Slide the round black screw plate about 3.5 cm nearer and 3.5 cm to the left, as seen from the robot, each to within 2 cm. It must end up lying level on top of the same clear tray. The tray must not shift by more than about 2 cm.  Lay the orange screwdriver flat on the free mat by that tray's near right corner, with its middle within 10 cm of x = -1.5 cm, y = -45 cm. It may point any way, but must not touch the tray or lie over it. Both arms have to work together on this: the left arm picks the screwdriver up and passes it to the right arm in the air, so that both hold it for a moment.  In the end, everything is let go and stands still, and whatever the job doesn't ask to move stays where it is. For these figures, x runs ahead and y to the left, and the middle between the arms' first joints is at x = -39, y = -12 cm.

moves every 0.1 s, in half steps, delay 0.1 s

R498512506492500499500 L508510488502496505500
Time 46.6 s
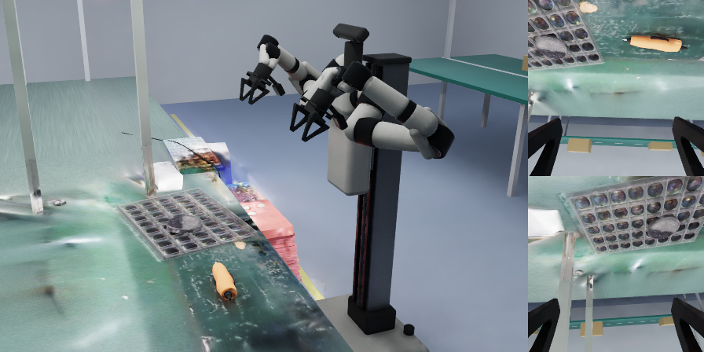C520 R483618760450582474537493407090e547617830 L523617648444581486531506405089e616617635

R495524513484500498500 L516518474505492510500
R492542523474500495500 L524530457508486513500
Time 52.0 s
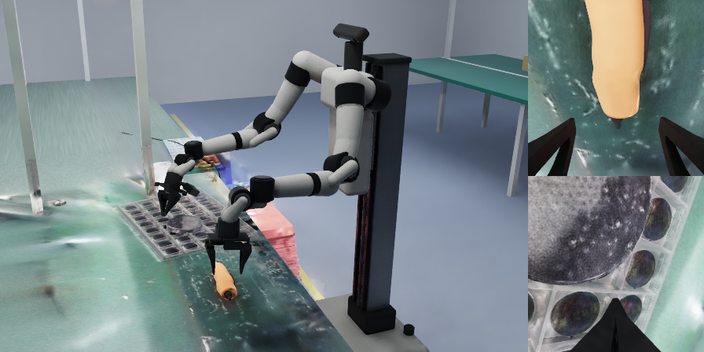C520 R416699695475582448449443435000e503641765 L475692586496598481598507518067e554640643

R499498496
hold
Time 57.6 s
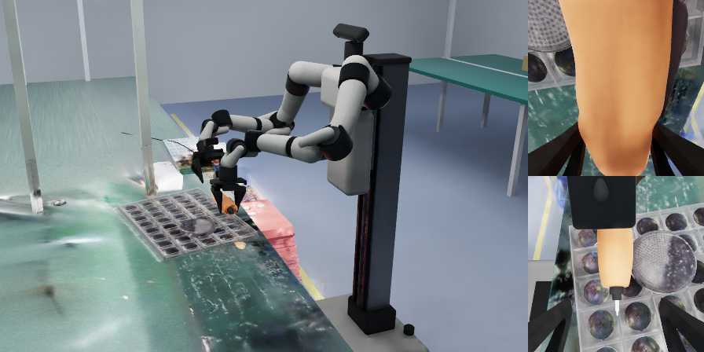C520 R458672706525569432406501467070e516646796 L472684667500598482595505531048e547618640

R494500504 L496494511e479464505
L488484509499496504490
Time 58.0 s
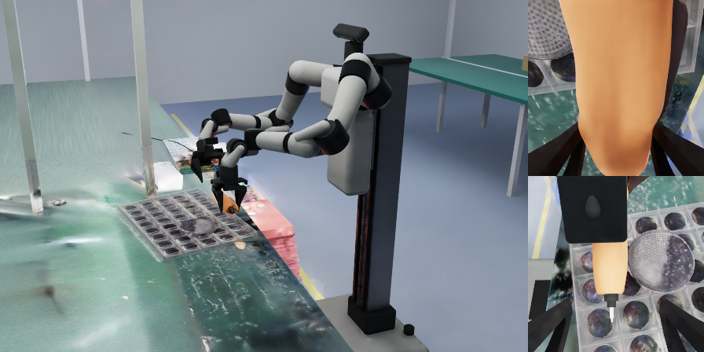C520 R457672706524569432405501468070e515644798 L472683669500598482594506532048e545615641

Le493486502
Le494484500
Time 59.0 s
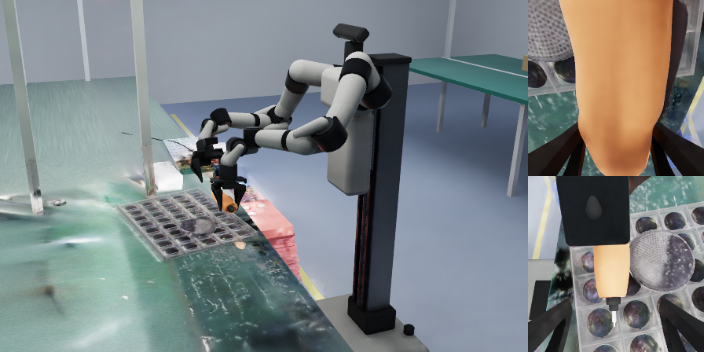C520 R457672706524569432405501467070e514643799 L472683669500598482594506533048e544613641

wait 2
R507514492499500504500
R514528479
R519538475499500504500
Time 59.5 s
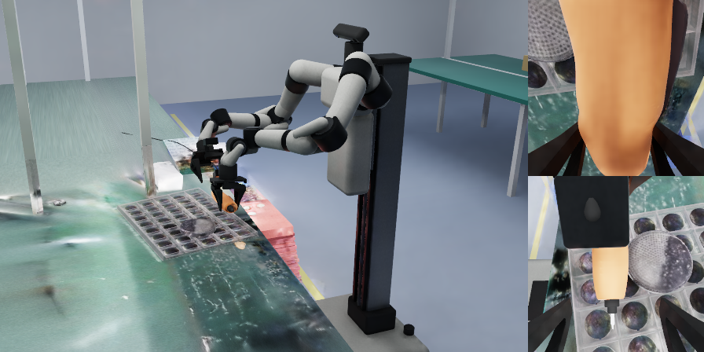C520 R458674705523570432405499468070e515644798 L472683669500598482594506533048e544613641

R516532474
R507524479
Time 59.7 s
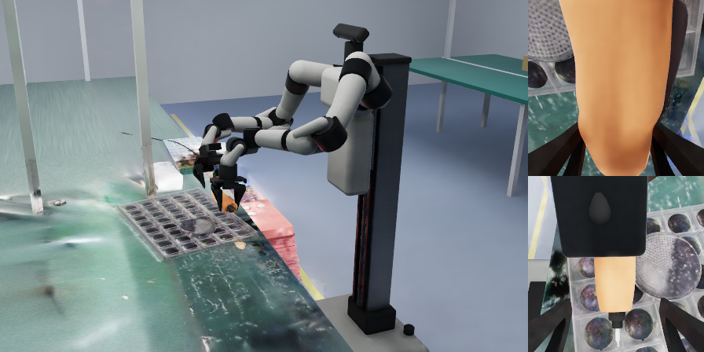C520 R460678702522569432406498467070e516645798 L472683669500598482594506533048e544613641

R505516485
R505512487
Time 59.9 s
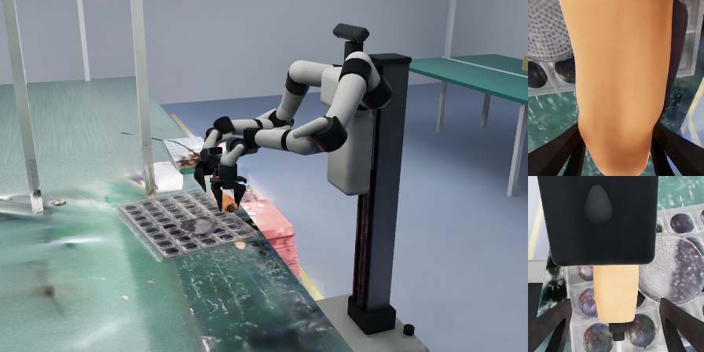C520 R460679701522569432406498467070e516646797 L472683669500598482594506533048e544613641

R504514489
R504514489
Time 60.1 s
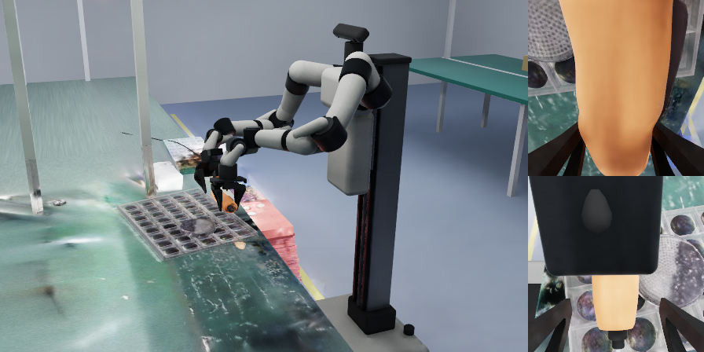C520 R461680700522570432406498467070e516646796 L472683669500598482594506533048e544613641

R504512489
R501510490
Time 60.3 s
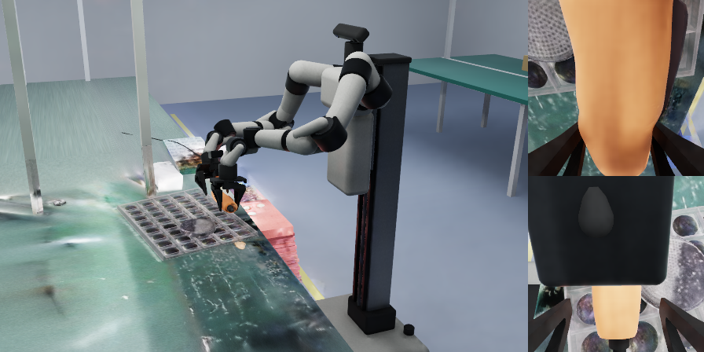C520 R461682699522569432405498467070e516647795 L472683669500598482594506533048e544613641

R503510491
R503508492
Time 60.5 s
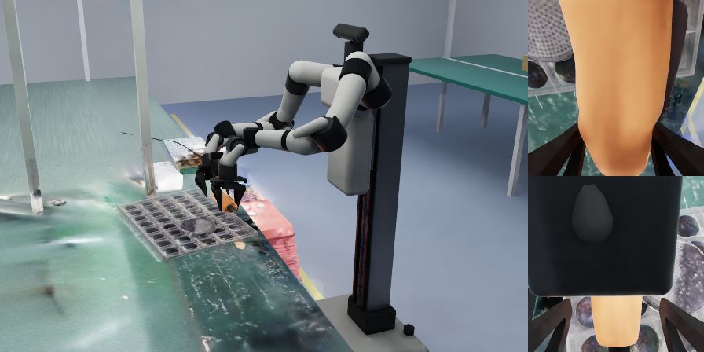C520 R461682698522569432405498467070e516647795 L472683669500598482594506533048e544613641

R500506494499500502460
R499504497499502502460
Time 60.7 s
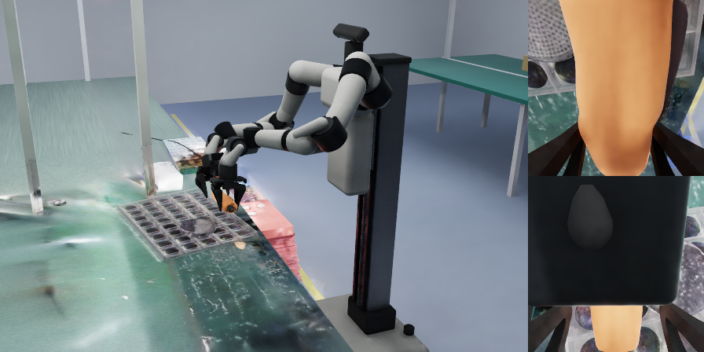C520 R461683697522569431406498467057e516647794 L472683669500598482594506533048e544613641

R500504500500502500460
R502502501500500500463
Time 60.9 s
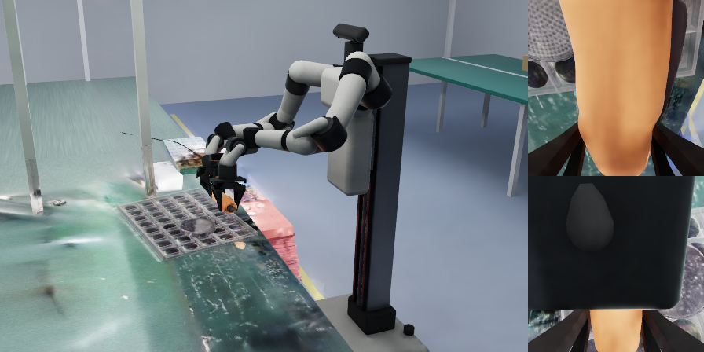C520 R461683697522569431405497467038e516647794 L471683669500598482594506533048e544613641

R502502501500500500464
R500502500500500500464
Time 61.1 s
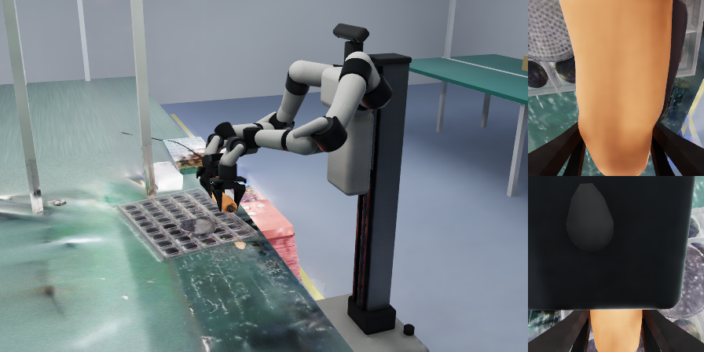C520 R461683697522569431405497467038e516648794 L472683669500598482594506533048e544613641

hold
hold
hold
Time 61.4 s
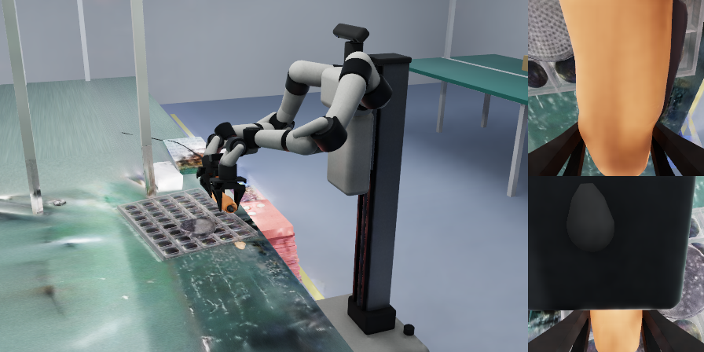C520 R461683697522569431405497468038e517648794 L472683669500598482594506533048e544613641

hold
hold
L500498500500500500519
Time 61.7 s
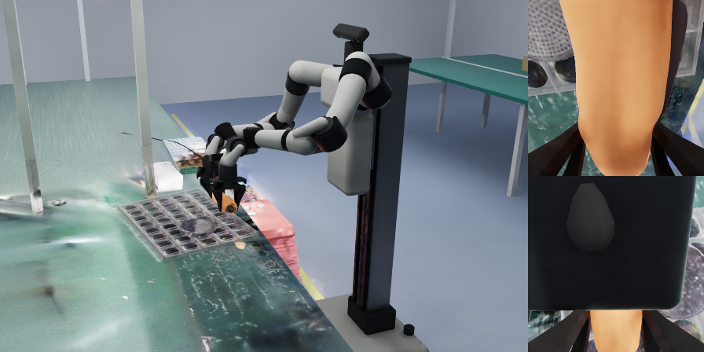C520 R461683697522569431405497468038e517648794 L472683669500598482594506533048e544613641

L500498500500500500519
L500500500500500500518
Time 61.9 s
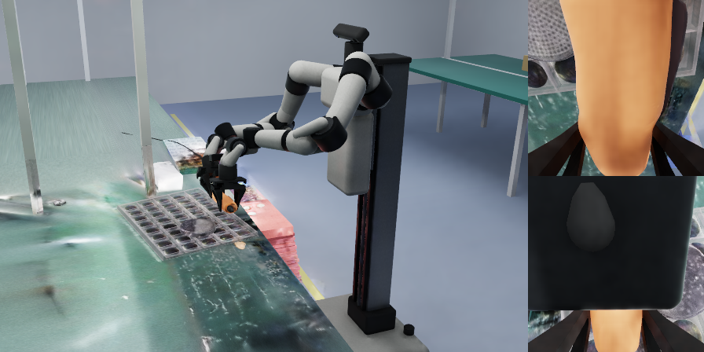C520 R461684698521570432405498468038e517648794 L471682669499598482594507533062e544613641

R501492498 L504504501
R499488496 L506506502
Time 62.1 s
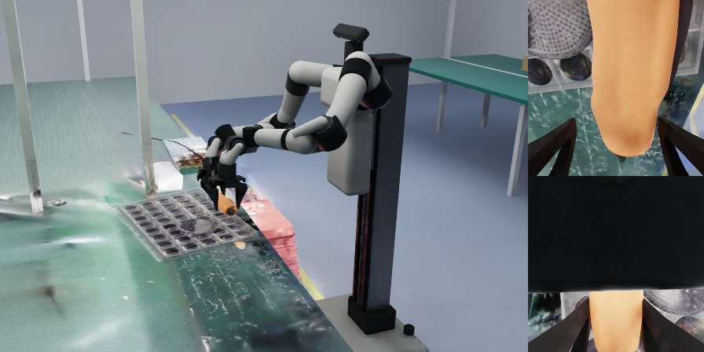C520 R462686698522570432405499468038e517648794 L471682669499598481594507533066e544613641

R499488496 L506506502
R499492496 L504504501
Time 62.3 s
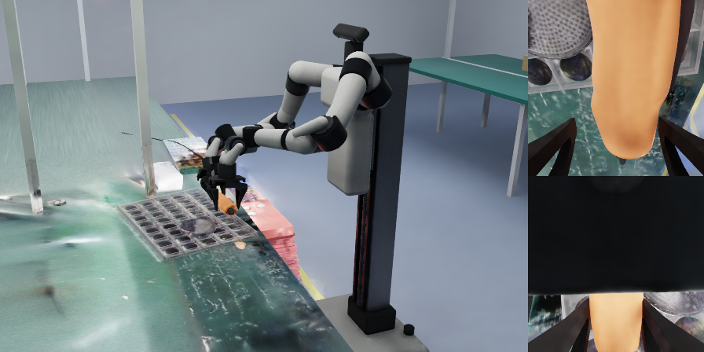C520 R462685698522570432405498468038e517648794 L471682669499598481594507533066e544613641

R495494507 L510498484
R494496517 L515490469
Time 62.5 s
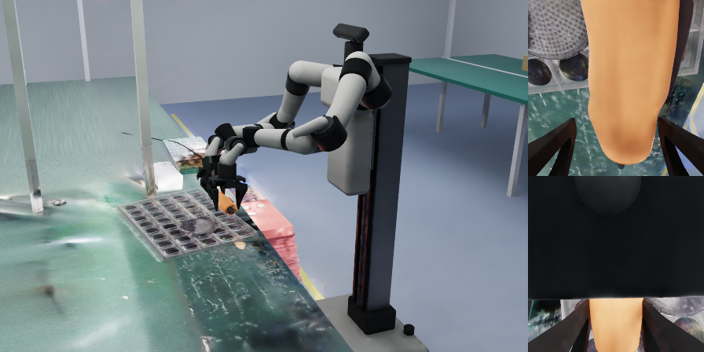C520 R462684698522569431405498468038e517648794 L471682669499598482594507533066e545612640

R487498536 L522480449
R486502550 L525472435e535450466
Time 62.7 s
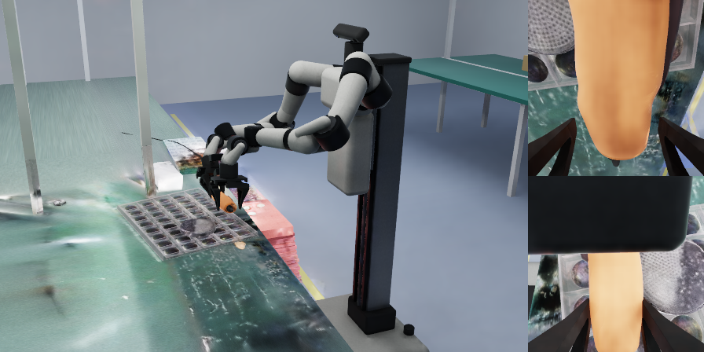C520 R460683700521569431405497468038e517647796 L473680665500598482594506533066e547610638

R486506563 L528466433e539442467
R488508570 L524456432
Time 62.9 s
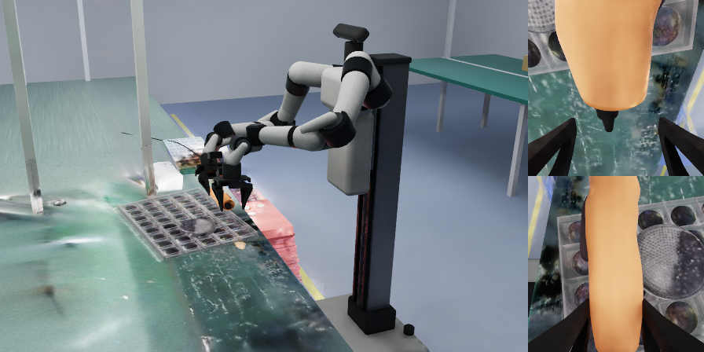C520 R459683706521569431405497468038e518646799 L477678659501599483594505533066e551606635

R487506572 L524456438
R491508573 L528458440497502501500
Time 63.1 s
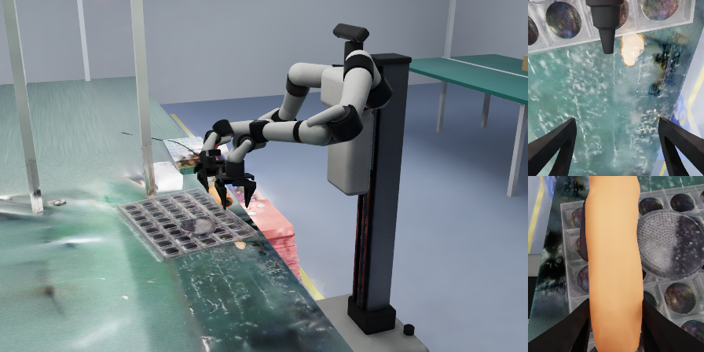C520 R457683713521569431405497468038e520645802 L479674654500598483594505533066e555602632

R493508574 L530456440
R493510574 L529452442
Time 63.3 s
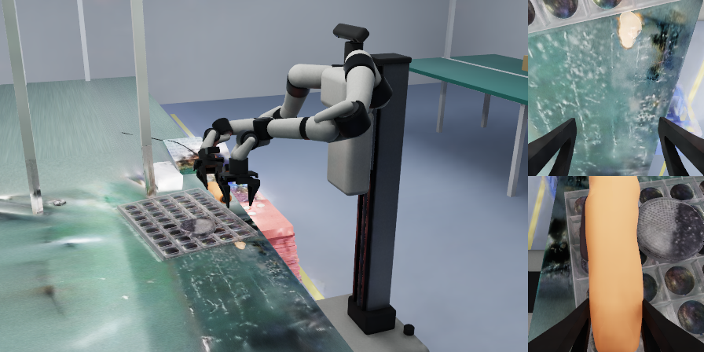C520 R456683720521569431405496468038e521644806 L482670649501598482595505532066e560598629

R493510574 L528454446e545446486
R492512576 L526458452e541448491
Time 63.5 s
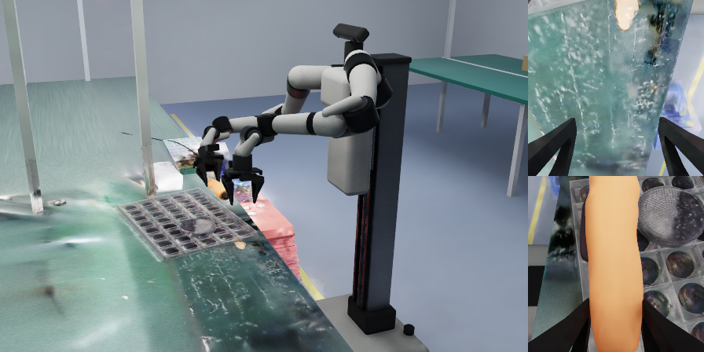C520 R455683726521569431406496467038e523643808 L485666644500598483594505532066e565594628

R493514578e511472536 L513472469
R495514579e508468537 L504488489
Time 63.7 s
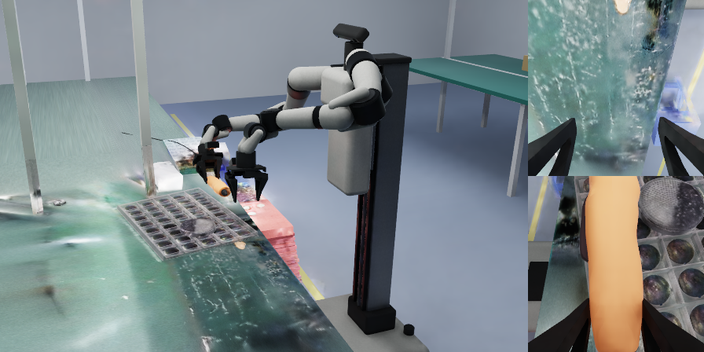C520 R455683733522568431406497467038e524641812 L487663640501598481594506533066e567590627

R493512578
R487510578504502499490
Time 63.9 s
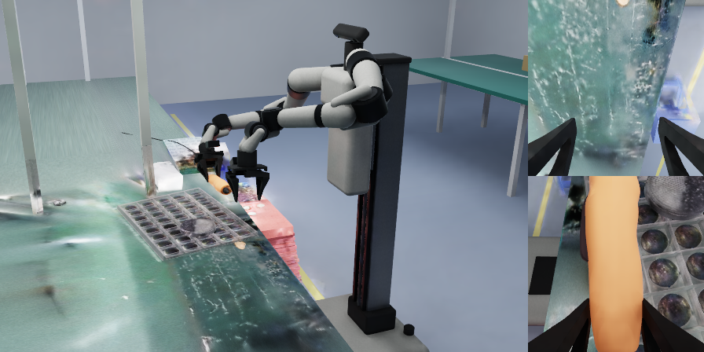C520 R454684740521569431406496467038e525639815 L487663640500598481594506533066e568590627

R494514576
R496514577
